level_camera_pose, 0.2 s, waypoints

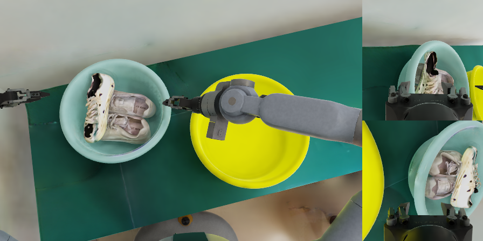R -25 891 335, -57 77 29, -81 -59 -2, 64. L -424 841 343, 65 68 34, 74 -67 -7, 65. Camera 1085, 0 95 30, 100 0 0
R494723334443577529419441498064 L394710336565568534574433493065

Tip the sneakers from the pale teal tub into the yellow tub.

R493726334443577529419441498060 L396719336565568534574433494060
